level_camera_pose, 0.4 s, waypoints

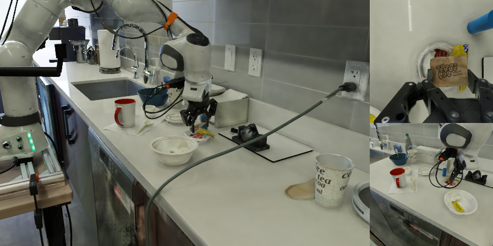R 54 395 1103, 5 94 34, 87 -20 45, 57. Camera 451, 0 33 95, 100 0 0
R514599526505594534587480545057

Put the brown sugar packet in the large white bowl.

R492592486489597523588499548017
